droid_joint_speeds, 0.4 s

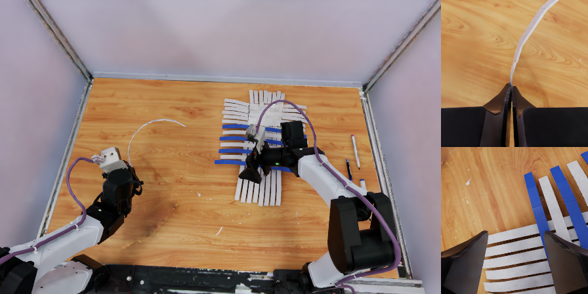R joints 10 102 59 -19 -52 -36, 334 -122 74, 15 83 -53, 89 -35 -30, 69. L joints -23 77 19 26 -33 -28, 322 254 61, 86 23 -45, 32 -94 14, 1. Camera 49 -48 855, 41 1 -91, 2 -100 0

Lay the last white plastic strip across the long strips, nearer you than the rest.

[0.16, 0.04, -0.31, 1.04, 0.00, 0.74, 0.19, 0.24, 0.52, -0.04, 0.94, 0.71, 0.61, 1.00]
